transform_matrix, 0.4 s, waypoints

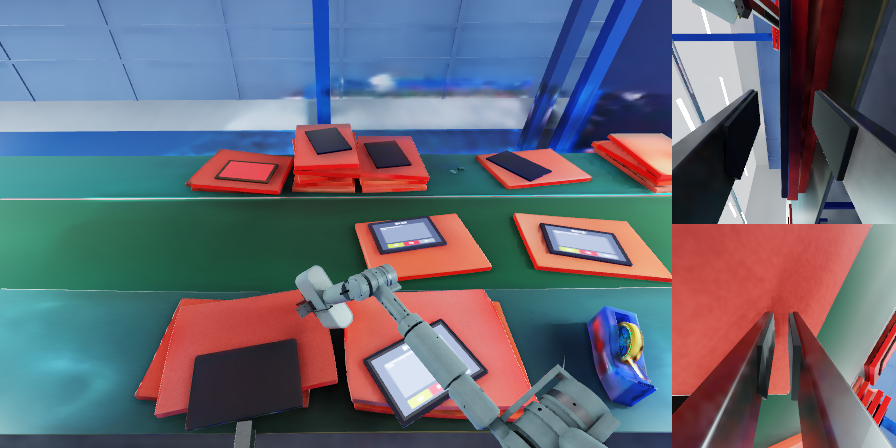R 655 92 65, 44 44 -78, 56 55 62, 10. L 347 188 52, 100 10 0, 0 0 -100, 42. Base. Camera 117 0 807, 77 0 -64, -1 -100 -1
right matrix: -0.705 0.556 0.441 0.655 0.710 0.549 0.441 0.092 0.003 0.624 -0.782 0.065; gripper: 0.010
left matrix: 0.097 -0.003 0.995 0.347 -0.995 0.001 0.097 0.188 -0.001 -1.000 -0.003 0.052; gripper: 0.042
base: 0.000 0.000 0.000

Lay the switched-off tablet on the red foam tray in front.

right matrix: -0.701 0.562 0.439 0.656 0.713 0.553 0.431 0.088 0.000 0.615 -0.788 0.063
left matrix: 0.097 -0.003 0.995 0.370 -0.995 -0.002 0.097 0.193 0.002 -1.000 -0.004 0.052; gripper: 0.040
